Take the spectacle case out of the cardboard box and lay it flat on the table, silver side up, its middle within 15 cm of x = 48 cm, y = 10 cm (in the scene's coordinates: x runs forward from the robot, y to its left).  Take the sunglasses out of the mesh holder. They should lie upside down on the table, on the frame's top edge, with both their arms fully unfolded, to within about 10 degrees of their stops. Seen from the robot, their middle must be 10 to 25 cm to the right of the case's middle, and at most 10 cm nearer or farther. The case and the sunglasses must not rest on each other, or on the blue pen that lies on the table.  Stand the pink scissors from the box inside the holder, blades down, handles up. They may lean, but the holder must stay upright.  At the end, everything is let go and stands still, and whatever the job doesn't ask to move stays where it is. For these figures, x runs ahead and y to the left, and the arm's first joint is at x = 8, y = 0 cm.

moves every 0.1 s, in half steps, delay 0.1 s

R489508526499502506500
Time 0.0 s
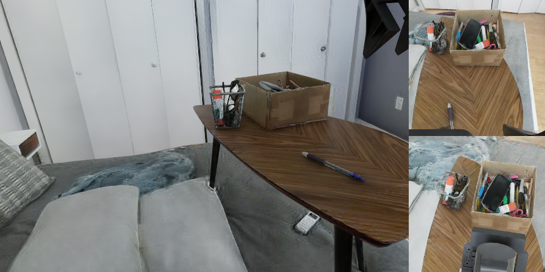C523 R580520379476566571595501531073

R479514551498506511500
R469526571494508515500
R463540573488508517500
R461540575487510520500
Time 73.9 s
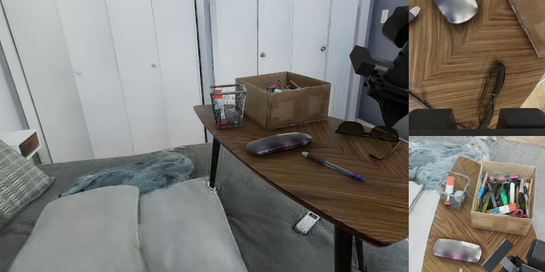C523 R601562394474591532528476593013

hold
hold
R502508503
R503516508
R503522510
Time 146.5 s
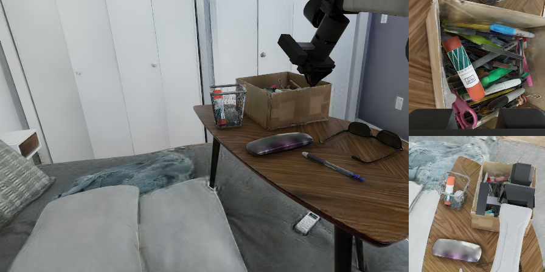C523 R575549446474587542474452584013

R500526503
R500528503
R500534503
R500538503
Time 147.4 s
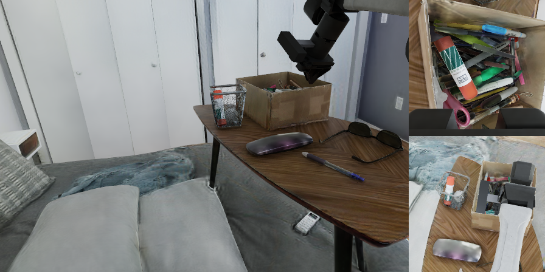C523 R574548448473585545475448582013

R502556499490500497500
R502556499490500497500
R502560496488500497500
R502556493488500497500
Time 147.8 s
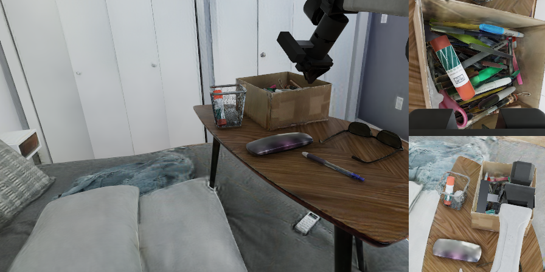C523 R574548449473584546475447581013

R502552493489500496500
R501548494489500496500
R502538496490500497500
R502522499
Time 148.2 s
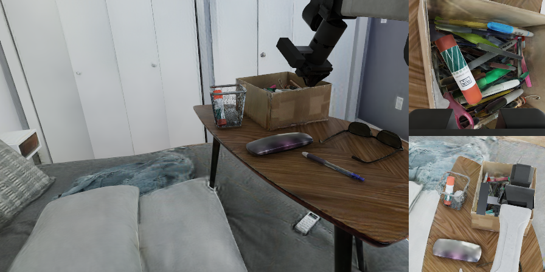C523 R574553448474587543474451583013

R501508502
R498508501
R498508501
R498508501
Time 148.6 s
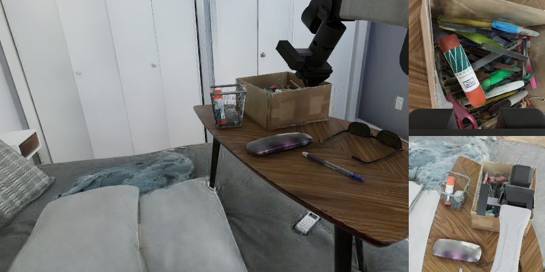C523 R574553448475587542474452584013

R500508500
R500508500
R500508500
R499508498
R499510498
R499510498
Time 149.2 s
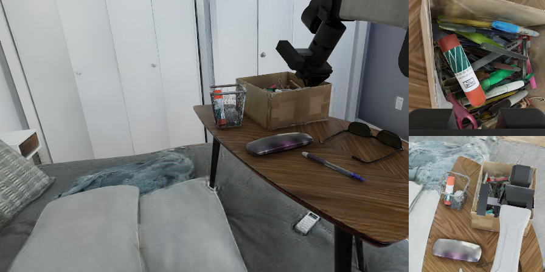C523 R574553448475587542474452584013

R498512497
R499512496
R499514496
R499514496
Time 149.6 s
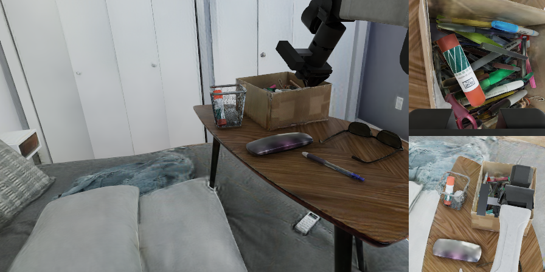C523 R574554448475587543474451583013

R501514494
R501514494
R501514494
R501514494
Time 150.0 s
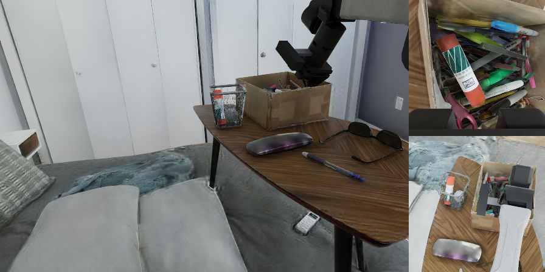C523 R574554448475587543474451583013

R501514494
R501514494
R501514494
R501504492
R503496488
R505486486
R505478484
R505474484498510504500
R503466490501520512500
R504466489500532517500
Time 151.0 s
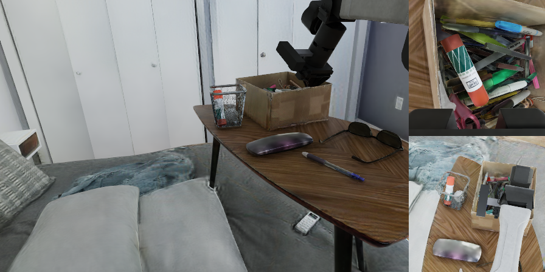C523 R575554447475587542475453584013

R503466490500542523500
R504466489499548526500
R504464489501552527500
R503464488501554527505
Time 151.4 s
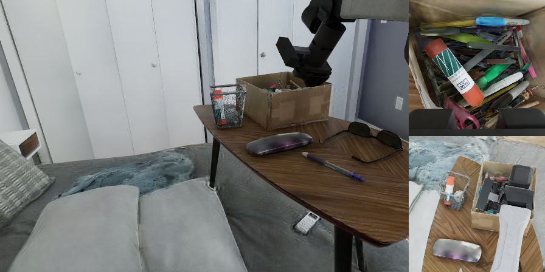C523 R575554448475585546495452587013

R503464488499554528505
R502462486499554528500
R501462484499554528500
R500460487502554529500
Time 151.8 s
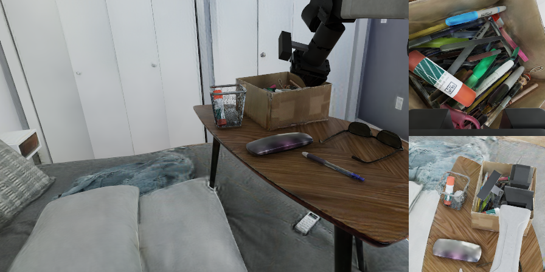C523 R575554448477583551522454586017

R498460487502554529500
R496460485500554530506
R496462485500554530506
R495462484500554530508
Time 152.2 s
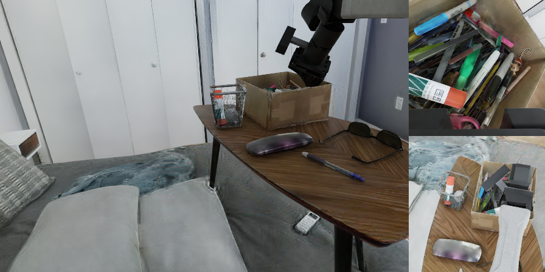C523 R576554448482581556548457577019

R491466482501554532505
R491468482500552533507
R489470478500552533505
R487470480500552533508
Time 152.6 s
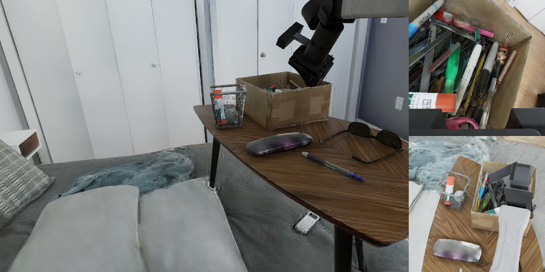C523 R577554448488579561571463561025

R487472480498552534506
R487472480500552533507
R486472481501550534505
R487472482503550533506
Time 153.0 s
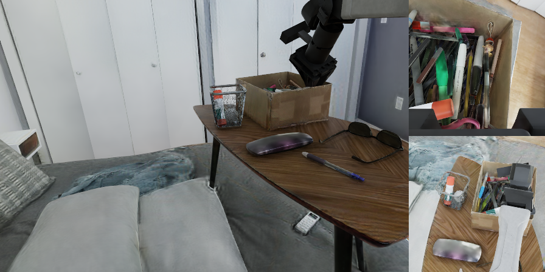C523 R577554448494578562588474541032

R490470483501552532500
R491466484501538524500
R490462487502524516500
R487462490504512512500
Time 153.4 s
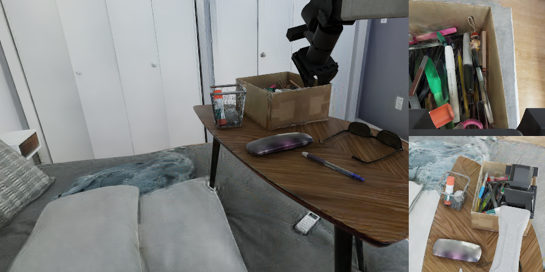C523 R577555447499578563597485521037

R488462491504506509500
R488464491503504508500
R488464491503504508500
R488464491505502506500
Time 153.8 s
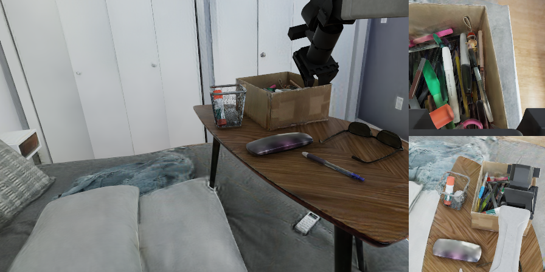C523 R577555447500578563598486517037

R490466493504500505500
R491468492
R492472496
R493476500
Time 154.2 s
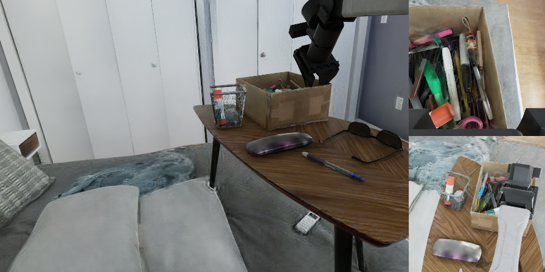C523 R576554445500578562598488516037

R498482504
R505490506
R510494507
R509496506
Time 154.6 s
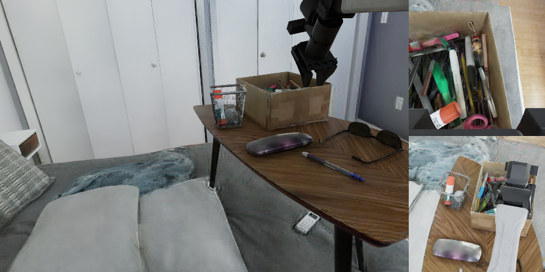C523 R574552445498578563598489517037

R506496505
R504496505
R504496505
R501496504
R502496503
R502496503
R502496503
R502496503
R501496502
hold
